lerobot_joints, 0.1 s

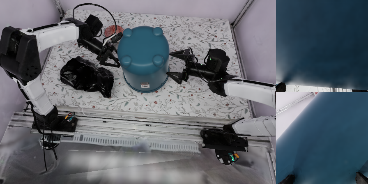R joints 30 81 31 36 -42 105, 266 -116 181, 30 94 -18, -45 -3 -89, 94. L joints -23 107 78 -51 64 35, 272 117 163, -29 -85 -43, -78 -4 62, 94. Camera -155 4 768, 42 2 -91, 8 -100 2
{"right_j1.pos": 29.9, "right_j2.pos": 81.2, "right_j3.pos": 30.5, "right_j4.pos": 35.9, "right_j5.pos": -42.3, "right_j6.pos": 105.4, "right_grip.pos": 99, "left_j1.pos": -23.2, "left_j2.pos": 107.1, "left_j3.pos": 78.0, "left_j4.pos": -51.5, "left_j5.pos": 64.1, "left_j6.pos": 35.4, "left_grip.pos": 100}

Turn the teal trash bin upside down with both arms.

{"right_j1.pos": 32.9, "right_j2.pos": 84.5, "right_j3.pos": 30.8, "right_j4.pos": 41.2, "right_j5.pos": -48.6, "right_j6.pos": 112.3, "right_grip.pos": 100, "left_j1.pos": -24.4, "left_j2.pos": 113.0, "left_j3.pos": 81.5, "left_j4.pos": -56.0, "left_j5.pos": 76.2, "left_j6.pos": 36.5, "left_grip.pos": 100}
